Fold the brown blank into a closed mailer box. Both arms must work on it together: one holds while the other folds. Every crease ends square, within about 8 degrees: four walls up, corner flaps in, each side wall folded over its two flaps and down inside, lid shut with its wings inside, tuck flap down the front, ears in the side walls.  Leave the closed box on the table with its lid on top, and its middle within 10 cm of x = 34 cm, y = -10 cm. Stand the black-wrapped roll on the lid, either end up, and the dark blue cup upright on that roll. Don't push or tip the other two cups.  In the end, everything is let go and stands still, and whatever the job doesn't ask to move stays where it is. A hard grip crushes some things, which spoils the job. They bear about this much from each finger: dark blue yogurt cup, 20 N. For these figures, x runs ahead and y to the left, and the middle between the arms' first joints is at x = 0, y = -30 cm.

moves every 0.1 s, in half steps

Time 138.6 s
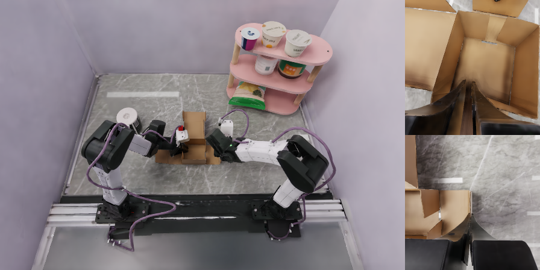C559 R524726365496574568600504502001 L491733367586547520521503402012

R496480498 L488516503495492508500
R493468497501500497500 L489516502495492508500
R489460498 L489516502495492508500
R485454498499500498500 L489516502495492508500
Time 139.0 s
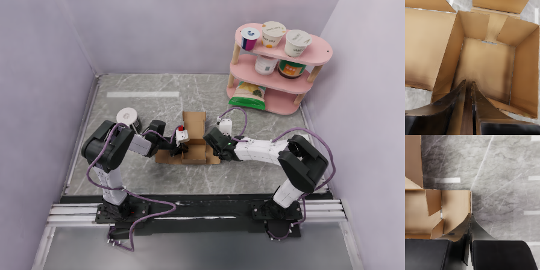C559 R523724365498574568600500503001 L491733367586547520521503402012

R477452498 L489516502495492508500
R472452497499500503500 L488516503495492508500
R467456497499502503500 L489516502495492508500
R465462497 L489516502495492508500
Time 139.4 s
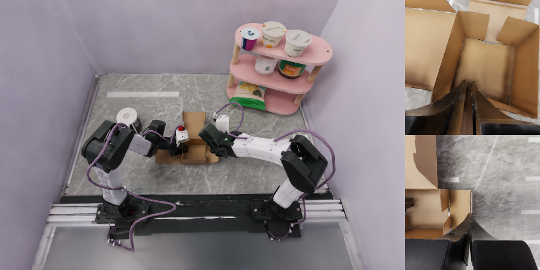C559 R519717365499574567600499503001 L491733367586547520521503402012

R460468497501502502500 L489516502495492508500
R462480496 L488516503495492508500
R475490497 L488516503495492508500
R476496496 L489516502495492508500
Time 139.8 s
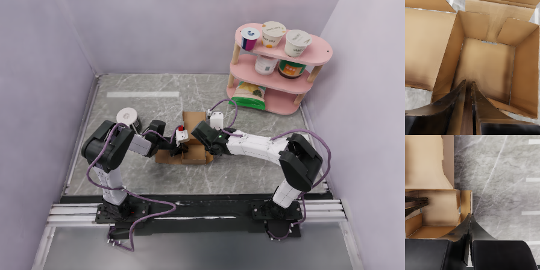C559 R514713365499573568600499503001 L491733367586547520521503402012

R479498497 L489516502495492508500
R476498496497502499500 L488516503495492508500
R482500497 L489516502495492508500
R486502497 L489516502495492508500
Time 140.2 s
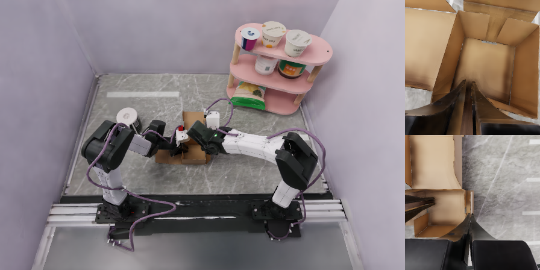C559 R510712365498573568600499503001 L491733367586547520521503402012

R489504498 L488516503495492508500
R486504497 L489516502495492508500
R482504497 L489516502495492508500
R486504497499502498500 L489516502495492508500
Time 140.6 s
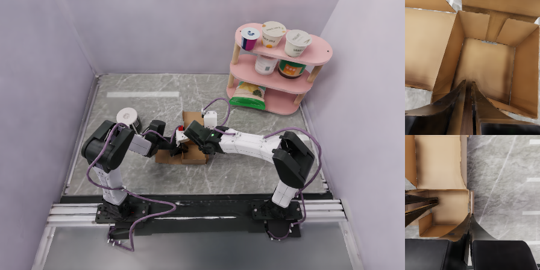C559 R508711365499573568600499503001 L491733367586547520521503402012

R493504497 L489516502495492508500
R501504497 L488516503495492508500
R505504497 L489516502495492508500
R505504497 L489516502495492508500
R505504497 L488516503495492508500
R503504498 L488516503495492508500
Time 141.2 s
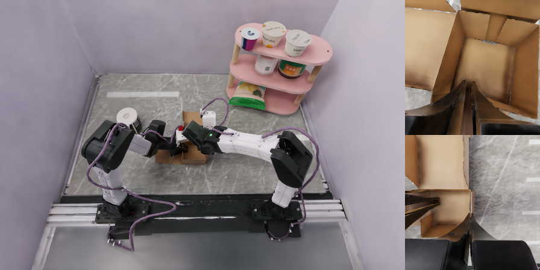C559 R507712365499573568600498503001 L491733367586547520521503402012

R502504496 L489516502495492508500
R501504497 L489516502495492508500
R501504497 L489516502495492508500
L488516503495492508500
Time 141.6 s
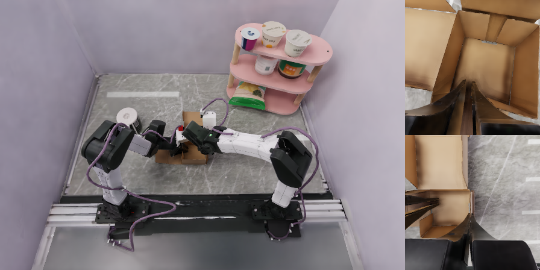C559 R507712365500573568600498502001 L491733367586547520521503402012

L488516503495492508500
L489516502495492508500
L489516502495492508500
L489516502495492508500
L488516503495492508500
R493500497 L488516503495492508500
R489498498 L489516502495492508500
R489498498 L489516502495492508500
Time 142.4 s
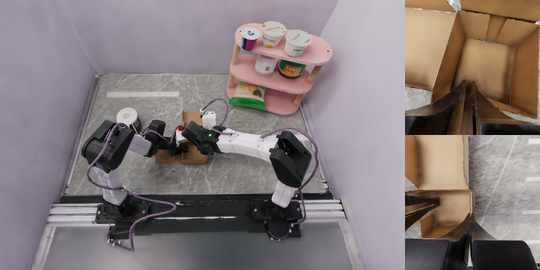C559 R506712365500573568600498502001 L491733367586547520521503402012

R492498498 L488516503495492508500
R496496498 L488516503495492508500
R497496499 L488516503495492508500
R497498499499498498514 L489516502495492508500
R497496499499498498512 L489516502495492508500
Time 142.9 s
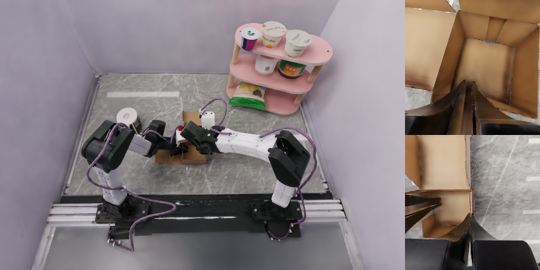C559 R506712365500574568600497502007 L491733367586547520521503402012

R497496499500498500510 L489516502495492508500
R496496505 L489516502495492508500
R497496507 L489516502495492508500
R497496507 L489516502495492508500
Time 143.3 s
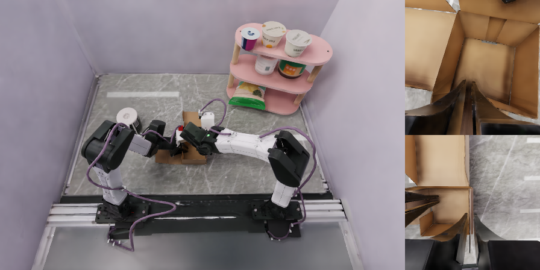C559 R506712364501574567600496503013 L491733367586547520521503402012

R497496507502500503512 L488516503495492508500
R497496507502500503512 L488516503495492508500
R499496506501500502509 L489516502495492508500
R498496504 L489516502495492508500
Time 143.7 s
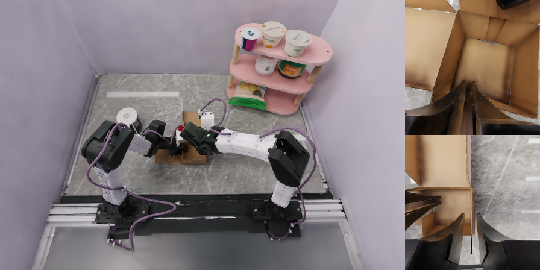C559 R506712364500574568600497503024 L491733367586547520521503402012

L489516502495492508500
L489516502495492508500
R501492502 L489516502495492508500
R500488500 L489516502495492508500
R500462500 L488516503495492508500
R502436499 L489516502495492508500
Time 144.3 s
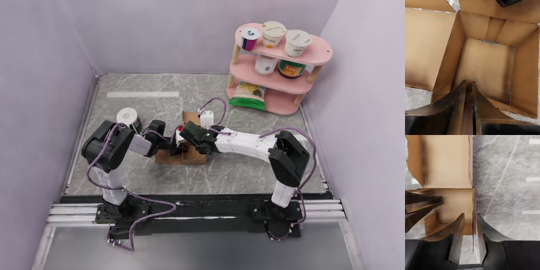C559 R504710365499573568600498503024 L491733367586547520521503402012

R505432497 L489516502495492508500
R512438492 L489516502495492508500
R530464488497500502500 L489516502495492508500
R542484487496500509500 L488516503495492508500
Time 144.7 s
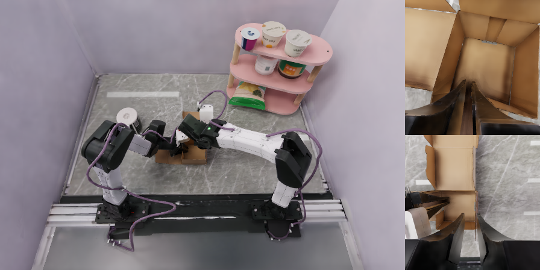C559 R504701366497573569600501503024 L491733367586547520521503402012

R547494489497500514500 L489516502495492508500
R547504491496502517500 L489516502495492508500
R531506497498500515500 L488516503495492508500
R522508498498498515500 L488516503495492508500
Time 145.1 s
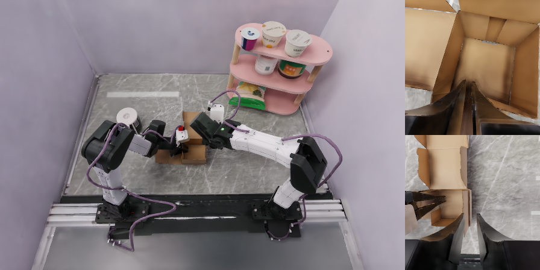C559 R510700365492573568600508502024 L491733367586547520521503402012

R519510497499498513500 L489516502495492508500
R521508496500498514500 L489516502495492508500
R519506497500498514500 L488516503495492508500
R514506496500498512500 L489516502495492508500
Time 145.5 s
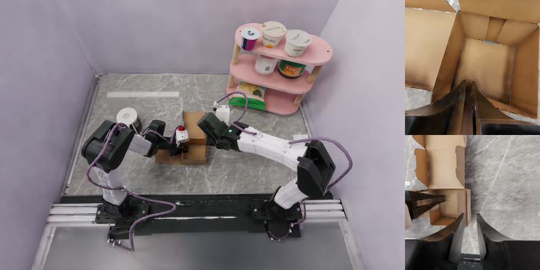C559 R513701365488573568599515502024 L491733367586547520521503402012

R508506497500498507500 L489516502495492508500
R502508496 L488516503495492508500
R504510495 L489516502495492508500
R508510495 L489516502495492508500
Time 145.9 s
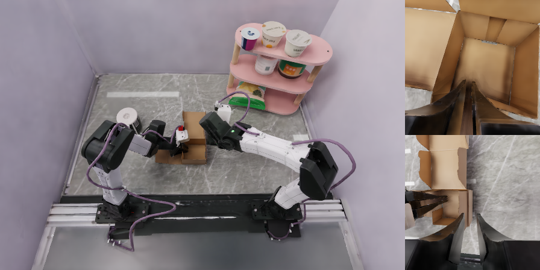C559 R513700365485572568598517503024 L491733367586547520521503402012

R508512495 L489516502495492508500
R508508495 L488516503495492508500
R504502500 L489516502495492508500
L489516502495492508500
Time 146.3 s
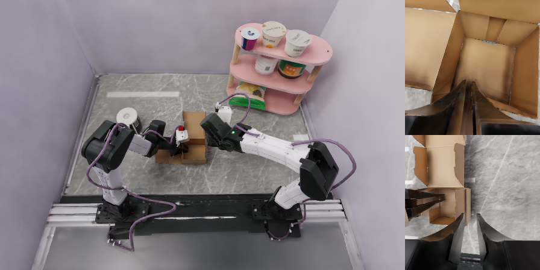C559 R514702364485572567599517503024 L491733367586547520521503402012

L488516503495492508500
L489516502495492508500
L489516502495492508500
L489516502495492508500
L488516503495492508500
R497524499499500503493 L488516503495492508500
R494546502499500506493 L489516502495492508500
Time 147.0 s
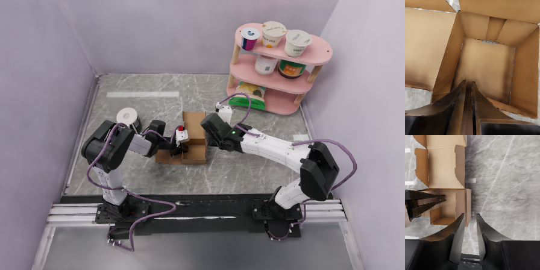C559 R514703364485572568598517503020 L491733367586547520521503402012

R494556502499500506492 L489516502495492508500
R489550505500500507500 L488516503495492508500
R478532510502500506500 L488516503495492508500
R472524508 L489516502495492508500
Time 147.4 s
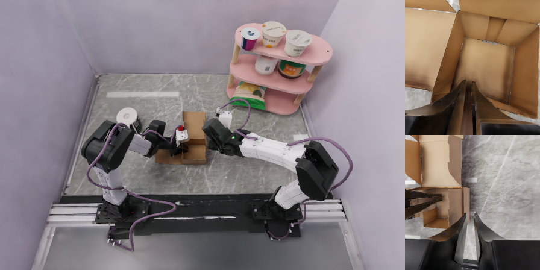C559 R514709364483572567598519504015 L491733367586547520521503402012

R462522508500500504509 L489516502495492508500
R454522503499500506509 L488516503495492508500
R452526502500502507524 L488516503495492508500
R448528500501502509518 L489516502495492508500
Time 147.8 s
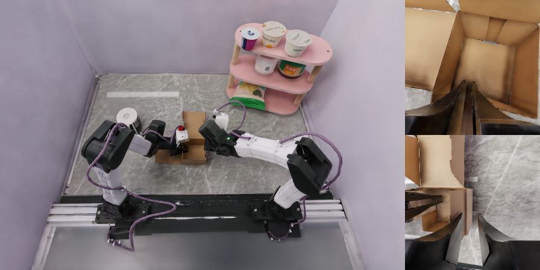C559 R511713365483573566598519504034 L491733367586547520521503402012

R452532502502502506523 L488516503495492508500
R458538505502502503512 L489516502495492508500
R470530505503502501508 L489516502495492508500
R477532505503504498500 L488516503495492508500
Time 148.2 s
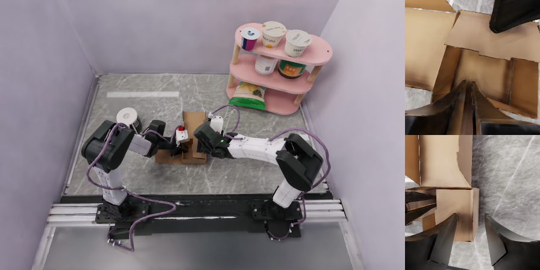C559 R507718365482573566598520505051 L491733367586547520521503402012

R482530505504504495500 L488516503495492508500
R486534504503504493500 L489516502495492508500
R489530502503504493500 L489516502495492508500
R492522503504504495500 L489516502495492508500
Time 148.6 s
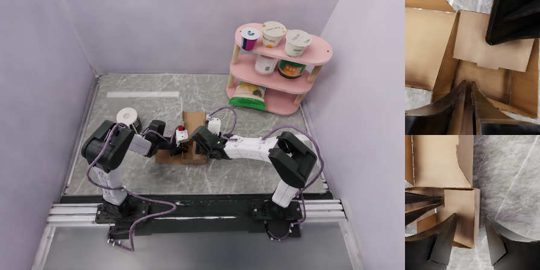C559 R505722365483574566598518505051 L491733367586547520521503402012

R495518503504504495500 L488516503495492508500
R497522502506504494500 L489516502495492508500
R500530500504504491500 L489516502495492508500
R502532499504504491500 L488516503495492508500
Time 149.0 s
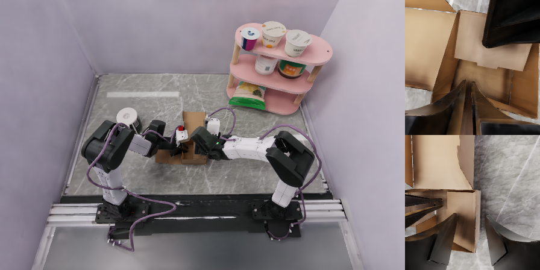C559 R505723366484573567598518504051 L491733367586547520521503402012

R501530497502504492500 L489516502495492508500
R503522498502504492500 L489516502495492508500
R501516497501502494500 L489516502495492508500
R501514497501502494500 L488516503495492508500
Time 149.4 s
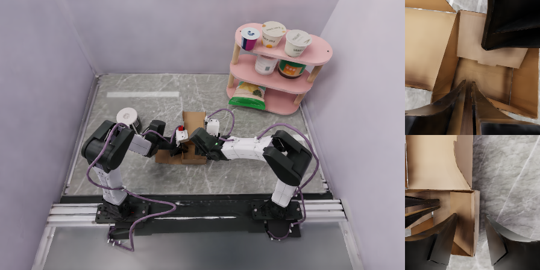C559 R505725366485573567599516504051 L491733367586547520521503402012

R501514497501502494500 L489516502495492508500
R501514497501502494500 L489516502495492508500
R501512497 L488516503495492508500
R501506497 L488516503495492508500
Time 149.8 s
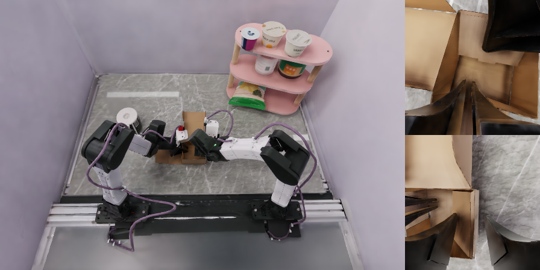C559 R505727365487573567599514504051 L491733367586547520521503402012

L488516503495492508500
L489516502495492508500
L489516502495492508500
L489516502495492508500
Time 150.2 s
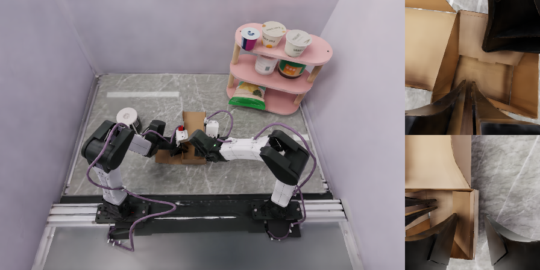C559 R505727365488573567599514503051 L491733367586547520521503402012

L489516502495492508500
L489516502495492508500
L489516502495492508500
L488516503495492508500
R500508500501500497481 L488516503495492508500
R502514499500500493481 L489516502495492508500
